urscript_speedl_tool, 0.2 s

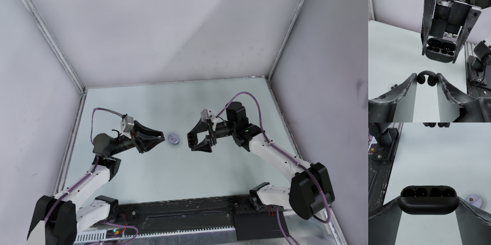R 21 725 403, -98 18 -10, -11 1 99, 68. L -103 687 402, 93 -16 32, 29 -19 -94, 26. Camera 956, -1 83 56, 100 2 0

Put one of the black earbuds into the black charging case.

speedl(in_tool([0.000, 0.000, 0.000, 0.00, 0.00, 0.00]), a=5) # right
rq_move(175) # right
speedl(in_tool([0.034, 0.032, 0.114, -0.21, 0.06, 0.01]), a=5) # left
rq_move(200) # left
